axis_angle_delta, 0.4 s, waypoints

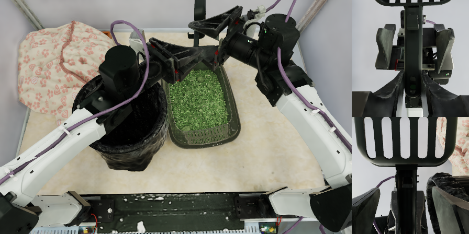R 411 -57 361, 64 75 -15, -13 -8 -99, 73. L 357 -56 367, 65 -76 -4, 14 7 99, 21. Camera 39 3 789, 35 -2 -94, -2 -100 1

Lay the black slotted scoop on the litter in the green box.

right rotation: 0.64 0.75 -0.15 0.2; gripper: 1.9
left position: 0.0 0.0 0.0; rotation: 0.64 -0.68 0.35 0.1; gripper: 0.0
